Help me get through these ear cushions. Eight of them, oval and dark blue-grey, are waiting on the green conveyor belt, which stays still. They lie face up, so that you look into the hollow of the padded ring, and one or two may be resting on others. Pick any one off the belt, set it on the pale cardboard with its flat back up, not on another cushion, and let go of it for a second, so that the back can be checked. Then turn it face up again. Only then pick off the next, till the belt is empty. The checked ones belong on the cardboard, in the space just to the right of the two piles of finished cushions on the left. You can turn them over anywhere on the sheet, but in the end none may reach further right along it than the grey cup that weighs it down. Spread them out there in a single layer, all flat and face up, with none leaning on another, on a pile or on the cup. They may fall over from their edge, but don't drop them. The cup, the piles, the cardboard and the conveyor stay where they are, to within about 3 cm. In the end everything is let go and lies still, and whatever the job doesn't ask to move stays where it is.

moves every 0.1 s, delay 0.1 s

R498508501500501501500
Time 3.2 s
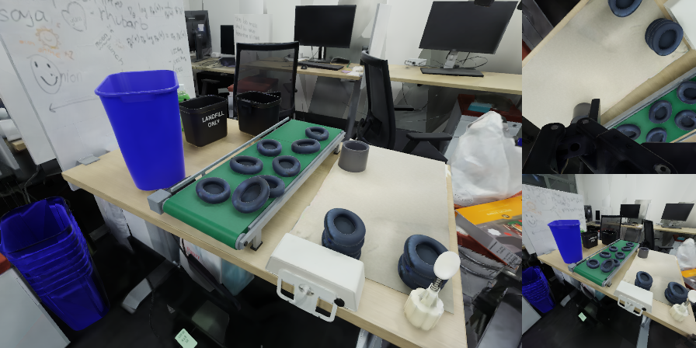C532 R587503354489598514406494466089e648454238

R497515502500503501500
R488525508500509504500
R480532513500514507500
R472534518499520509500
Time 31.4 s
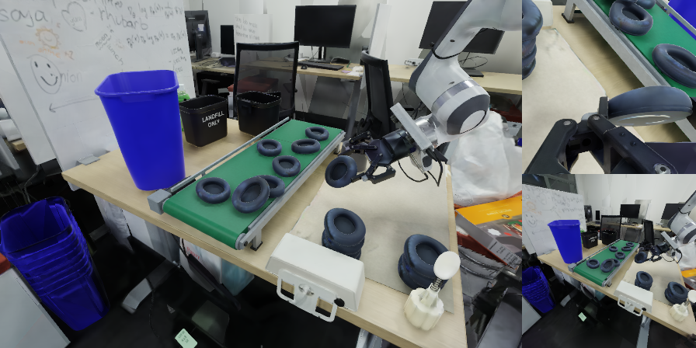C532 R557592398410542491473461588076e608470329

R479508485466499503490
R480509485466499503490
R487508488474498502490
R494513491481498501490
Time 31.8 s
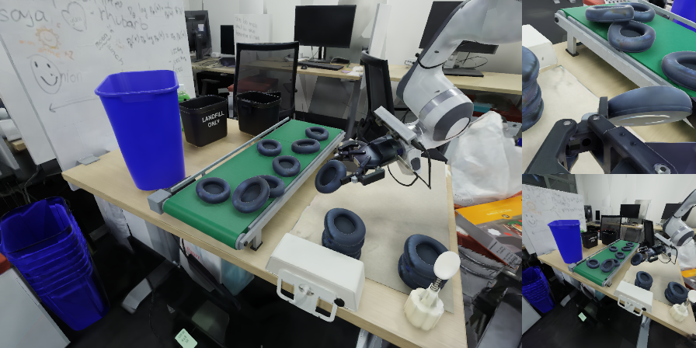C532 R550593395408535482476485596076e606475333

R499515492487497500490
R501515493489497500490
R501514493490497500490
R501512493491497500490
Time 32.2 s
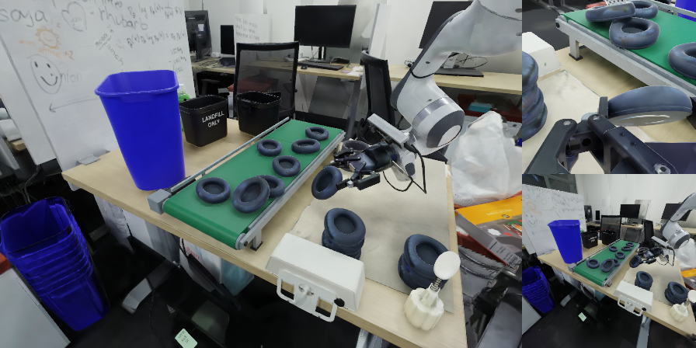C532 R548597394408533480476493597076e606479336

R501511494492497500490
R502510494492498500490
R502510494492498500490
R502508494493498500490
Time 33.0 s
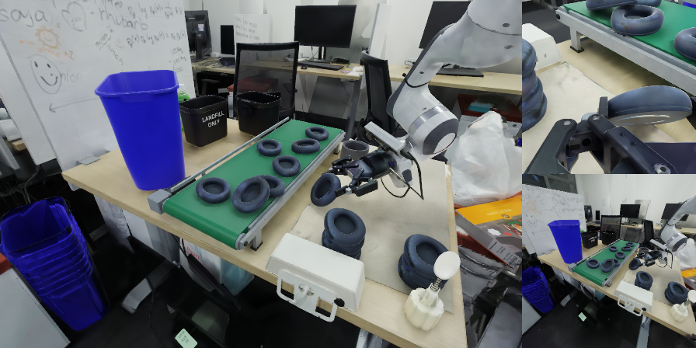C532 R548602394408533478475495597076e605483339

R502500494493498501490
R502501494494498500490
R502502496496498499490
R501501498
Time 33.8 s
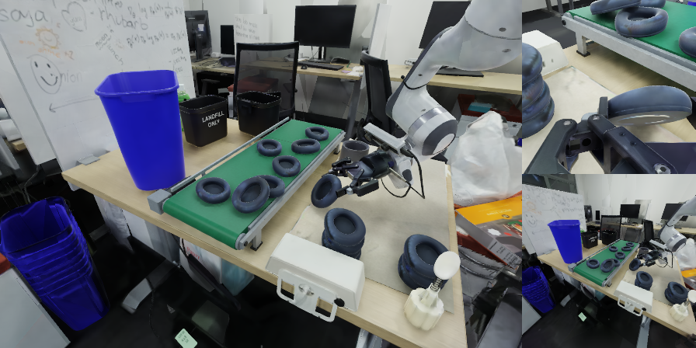C532 R548602393408531475474500596076e605484340

hold
R501500499500500500514
R501500499500500500514
R501500499500500500514
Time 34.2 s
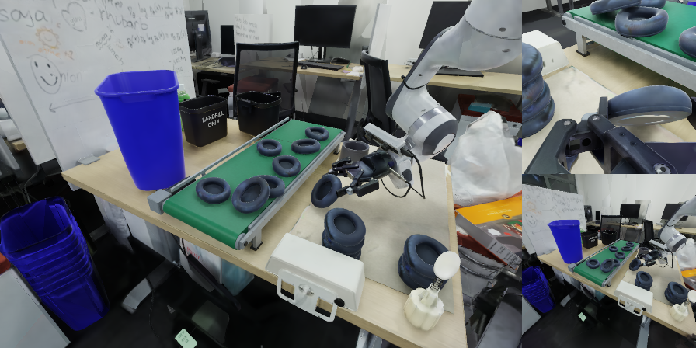C532 R548602393408531475474501596079e605484340

R500500499501500500506
hold
hold
hold
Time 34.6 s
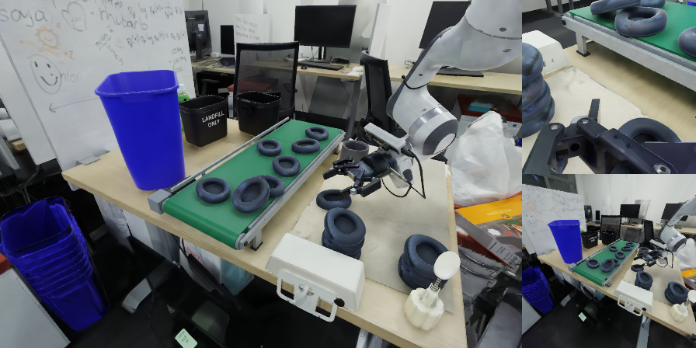C532 R548602393408531475474501596089e605484340

R499493499
R500485499
R497472498502500498500
R493461497503499497500
R483459492507496492500
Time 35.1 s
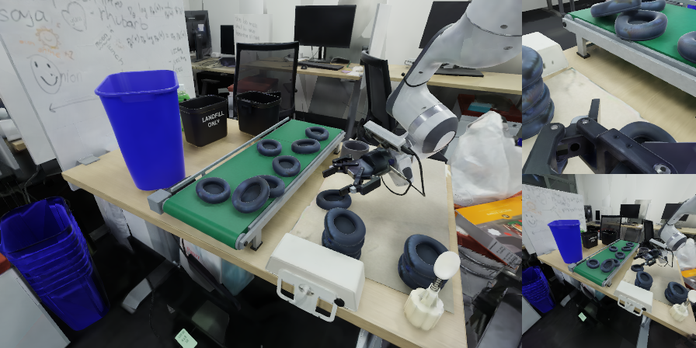C532 R548600393409531474473499596089e605482338

R475462488510494488500
R467470485513492483500
R464476484515491482500
R464482483515490481500
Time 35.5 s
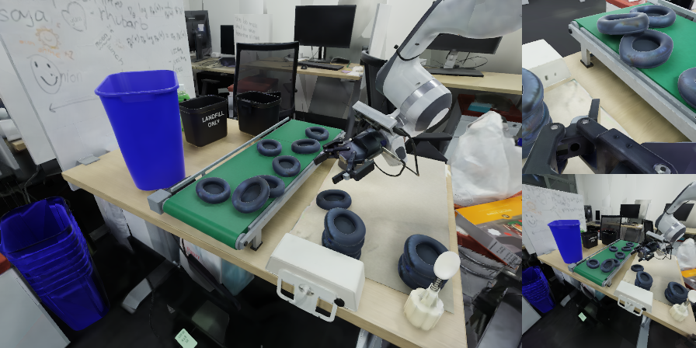C532 R540590392415543470464493593089e602474330

R466486484515489482500
R468489486514489482500
R469491488514488483500
R468491491513487483500
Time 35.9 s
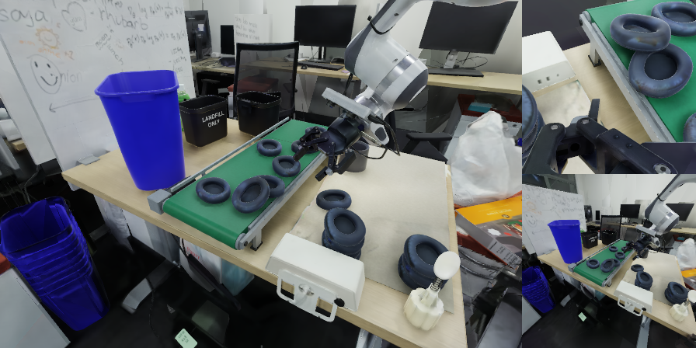C532 R528586386429561466449488585089e596467320

R466491494513486483500
R464491496512485484500
R464491497511485485500
R473494501508490489500
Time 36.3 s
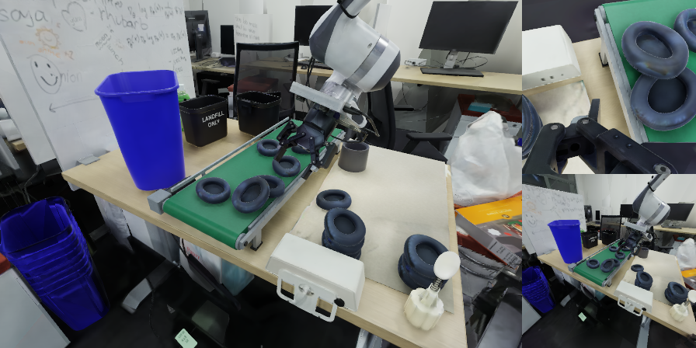C532 R517583381447576462432489573089e592466315

R476497504507492490500
R479501506506492491500
R480501506505492492500
R480501504504493493500
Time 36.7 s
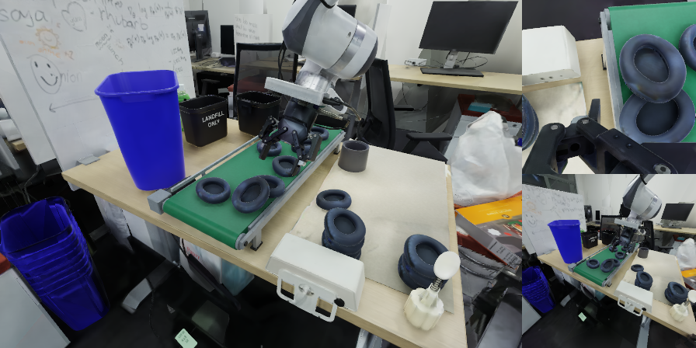C532 R510581379459583462423491564089e588467312

R482499503503494494500
R485498503502495495500
R488496503501496495500
R489495503501496496500
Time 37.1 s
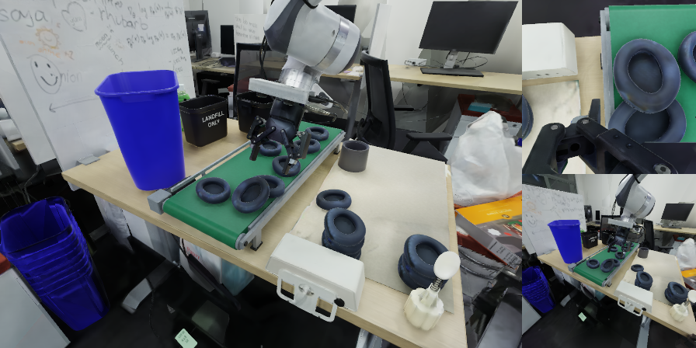C532 R506581379467587463419494558089e584469312

R489495503501496496500
R489496502501496496500
R491497503501498497500
R493499503
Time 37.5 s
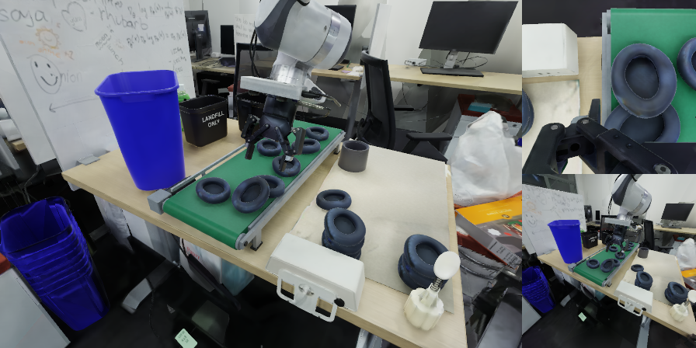C532 R504580378472588462416496554089e583470312

R495500504
R497500504
R497499504
R497499503
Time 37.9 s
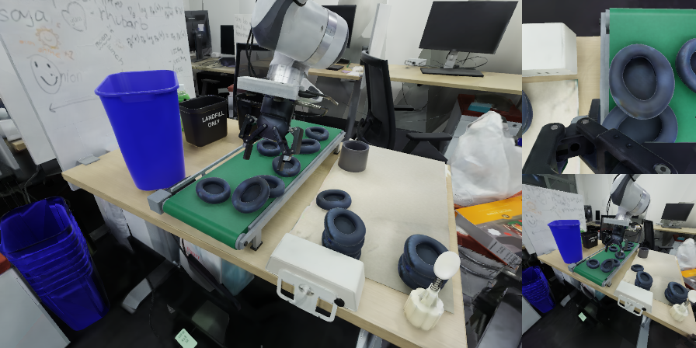C532 R503580378473588462416497554089e582471312

R497499502
R498499501
hold
hold
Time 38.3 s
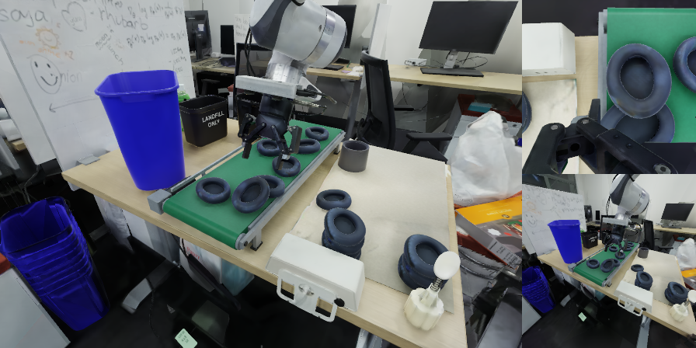C532 R503579379473589462416497554089e582472313

hold
hold
R497511497499498501500
R495521494498497502500
R495520494498497502500
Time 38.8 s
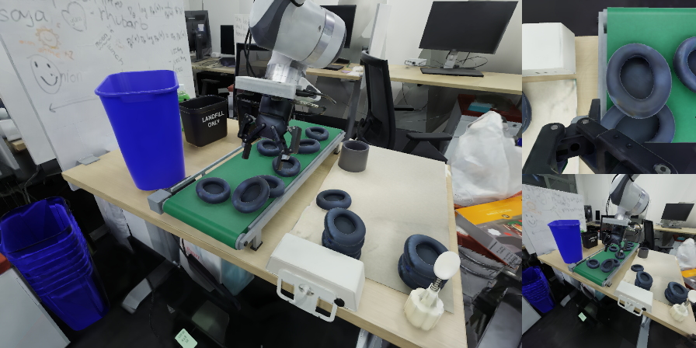C532 R503580379474589462416498554089e581472313

R492522493498496504500
R490520494498495505500
R488518494498495506500
R489513497499497506500
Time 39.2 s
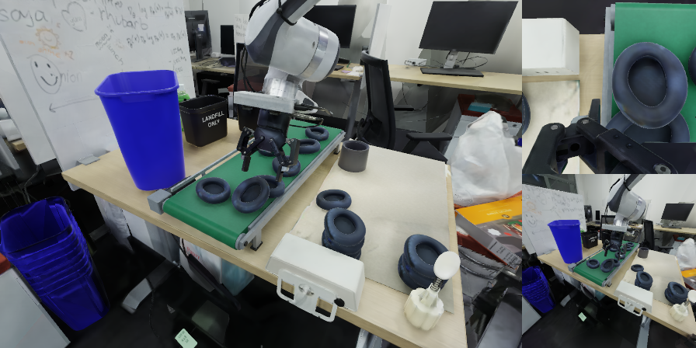C532 R502587376476588459414500550089e579475314

R489510497499498506500
R490508498500499506500
R490507498500500506500
R490507499500500506500
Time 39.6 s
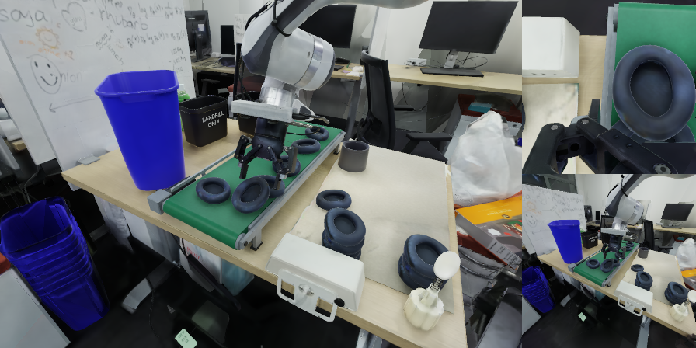C532 R501591374477588458412500548089e578477315

R490508499500500506500
R490509499501500506500
R490508499501501506500
R491506500501501506500
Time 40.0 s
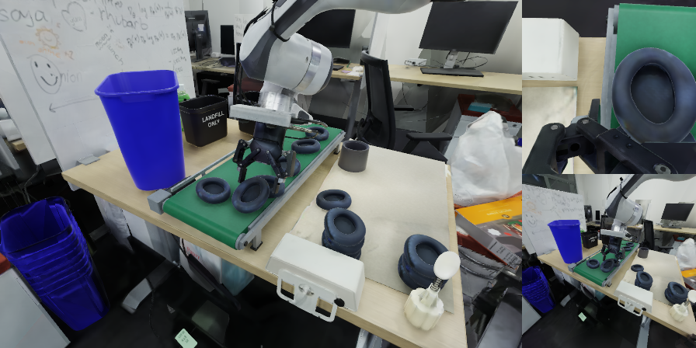C532 R500593373477587457412500548089e577478315

R492503501501501505500
R493502501501501505500
R494501502501501505500
R494501502501501505500
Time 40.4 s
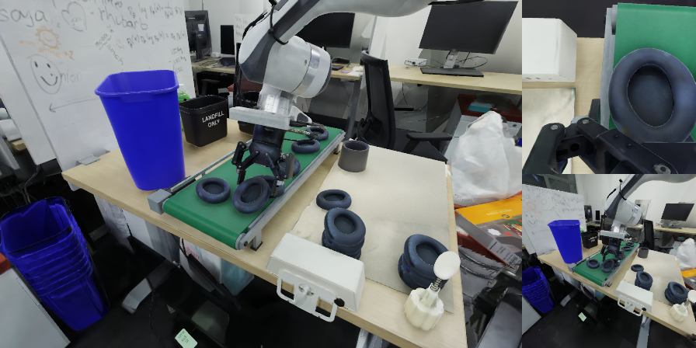C532 R500594373477587457412500548089e577479315

R494501502501501505500
R496501501501500504500
hold
hold
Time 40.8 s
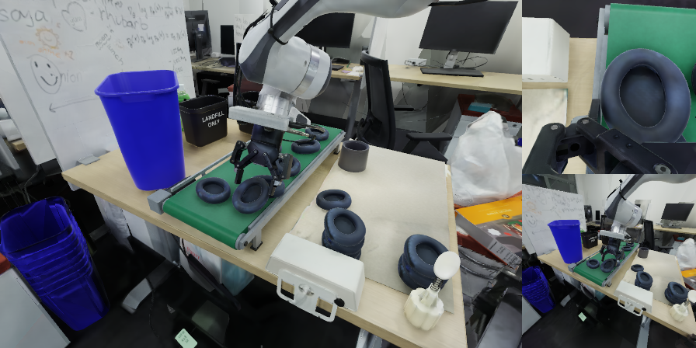C532 R498594374473587458412497548089e577479316

R501500498
R501499498
R501498498
R501498499
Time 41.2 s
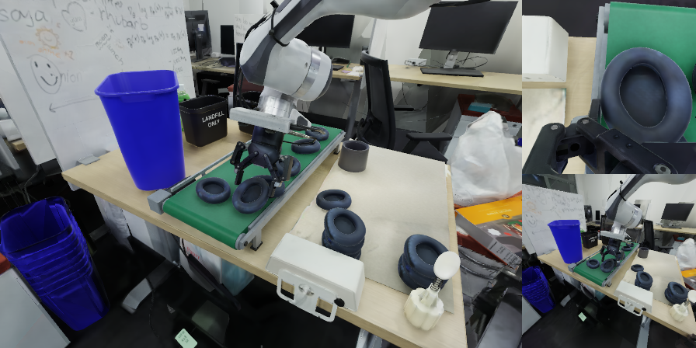C532 R498595373473587458412496548089e577479316

R501497499
R501497499
R501497499
R501498499
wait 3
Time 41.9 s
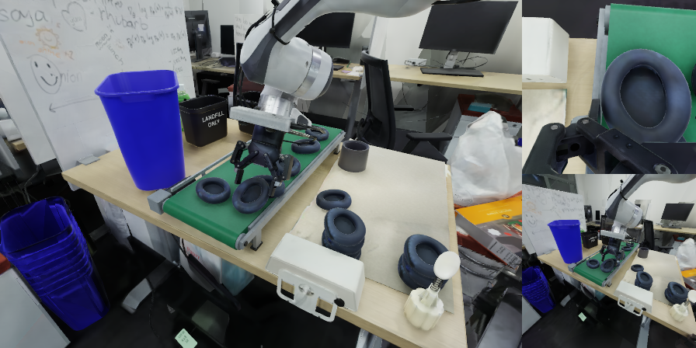C532 R498594373472586458412495548089e578478316

hold
hold
R500500500500500500466
R500500500500500500466
R500500500500500500469
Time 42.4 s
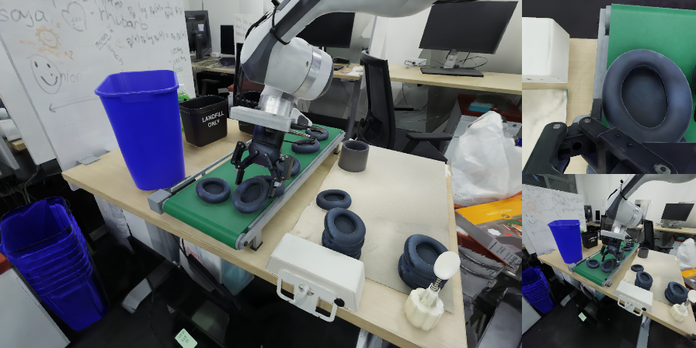C532 R498594373472586458413496548082e578478316

R500500500500500500478
R500493500500500500479
R500485500500500500479
R506473503503500501480
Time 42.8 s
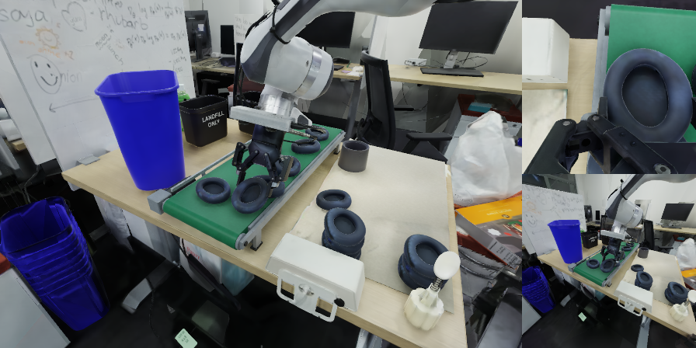C532 R498593373472586458413495548076e578477315

R512464506507500502490
R526465511514501503490
R537470515519500504490
R546477515523500505490
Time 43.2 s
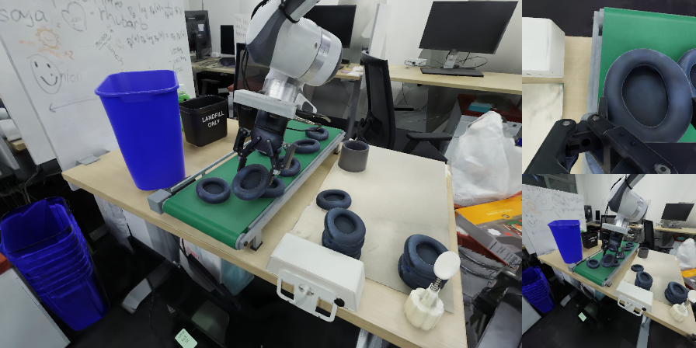C532 R500585377468588466414487549076e582471312

R550482514524499505490
R551485514524498505490
R550486514524498505490
R548488515524498505490
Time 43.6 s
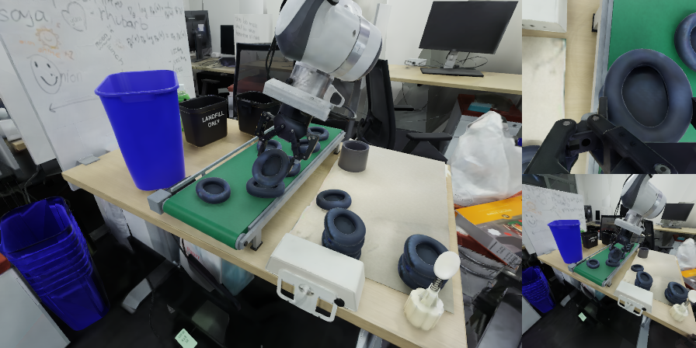C532 R512580384462592489415470543076e591461305

R546489516523498505490
R545491518523497505490
R544493520522497505490
R543494522522496504490
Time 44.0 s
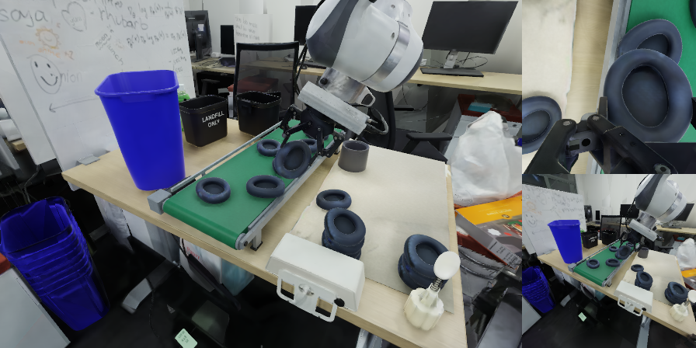C532 R526578390458590511416456532076e599455300

R542495524522496504490
R541495526522496503490
R539495527521495503490
R536495528520495502490
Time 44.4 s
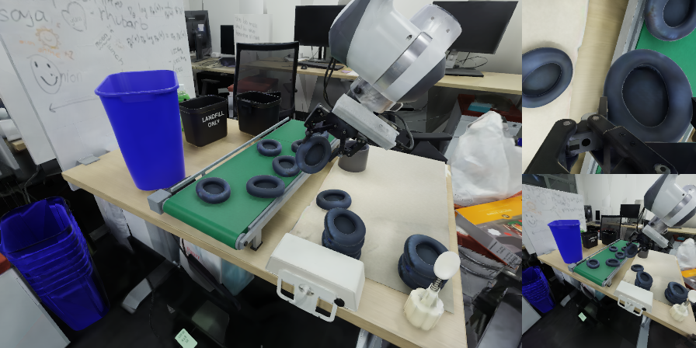C532 R539578397454584529417447519076e603453300

R524494523515496501490
R523493527516496501490
R523492530518495501490
R527492536520495501490
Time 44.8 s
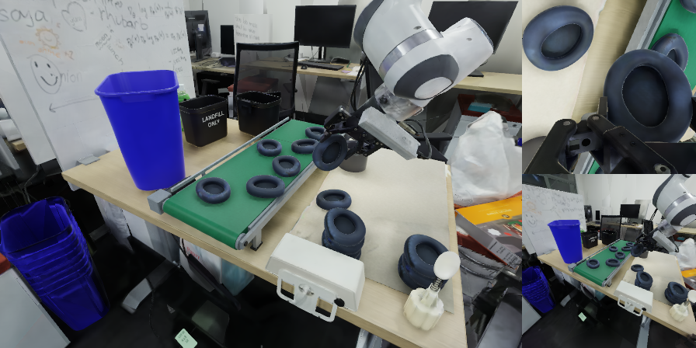C532 R550578401452578540417445508076e606452301

R531491541521494501490
R531490545521494502490
R531490546521494501490
R532493544520494500490
